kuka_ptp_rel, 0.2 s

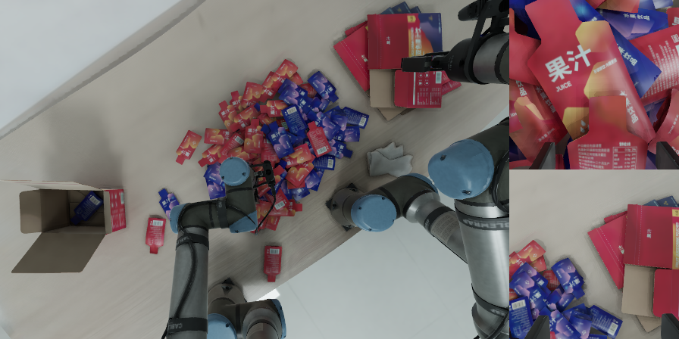R joints -103 -56 -106 -83 84 15, 294 -541 439, 40 -22 -89, -49 -87 0, 88. L joints -119 -100 -119 -60 82 85, 291 -57 59, -24 -6 -97, -89 40 19, 82. Camera 302 -66 999, 4 -3 -100, -60 -80 0

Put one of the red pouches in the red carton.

L: PTP_REL {A1 -0.04, A2 0.07, A3 -0.17, A4 0.13, A5 0.00, A6 -0.04}
L: GRIP(71.1)
